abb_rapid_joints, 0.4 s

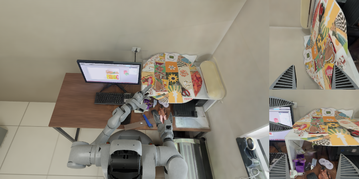R joints -143 4 8 -165 4 -23 8, 354 -254 312, 93 1 -37, 1 -100 0, 119. L joints 72 12 35 -129 80 1 -42, 529 -154 372, 75 -62 -22, -17 15 -97, 88. Camera -124 -26 1400, 54 -1 -84, 1 -100 2
T_ROB_R: MoveAbsJ [-143.2,4.0,8.4,-165.3,3.9,-23.5,7.8], vmax, fine, tool0;
T_ROB_R: g_MoveTo 118.6;
T_ROB_L: MoveAbsJ [72.3,12.4,34.7,-128.7,80.5,0.9,-42.0], vmax, fine, tool0;
T_ROB_L: g_MoveTo 88.4;

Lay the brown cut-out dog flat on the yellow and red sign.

T_ROB_L: MoveAbsJ [72.6,12.6,34.6,-128.8,80.0,0.7,-42.0], vmax, fine, tool0;
T_ROB_L: g_MoveTo 90.0;
